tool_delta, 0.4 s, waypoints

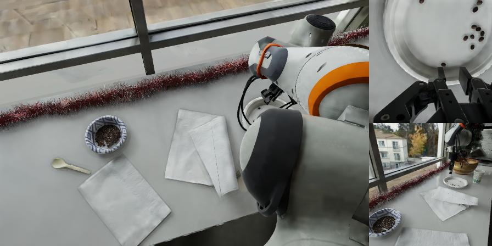R 318 730 466, -2 100 0, -86 -1 -51, 26. Camera 826, 0 89 45, 100 -1 0

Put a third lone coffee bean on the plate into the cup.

R476500525502502501499
